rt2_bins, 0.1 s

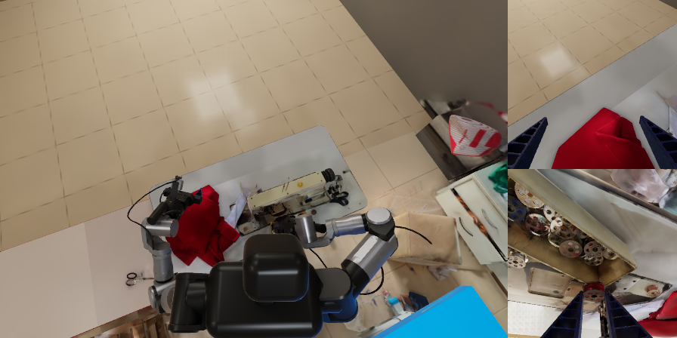R 281 -91 71, 24 26 -94, -71 70 1, 25. L 441 316 207, 79 -21 -57, -26 -97 1, 103. Camera 45 20 1340, 39 0 -92, -2 -100 -1

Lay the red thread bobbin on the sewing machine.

0 141 123 122 126 129 125 221 128 128 128 128 128 128 0
